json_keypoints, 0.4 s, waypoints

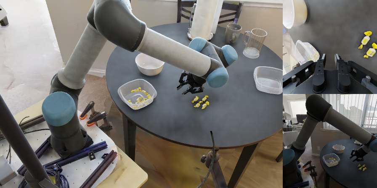R 529 -178 91, -27 49 -83, 28 -79 -55, 26. Camera -208 -646 916, 49 50 -71, 71 -70 0
{"arm": {"points": [561.0, -236.9, 191.1, 522.3, -160.5, 104.1, 535.0, -196.5, 78.9]}}

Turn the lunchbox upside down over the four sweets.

{"arm": {"points": [523.3, -212.6, 173.8, 461.7, -122.4, 119.1, 477.5, -145.4, 82.7]}}
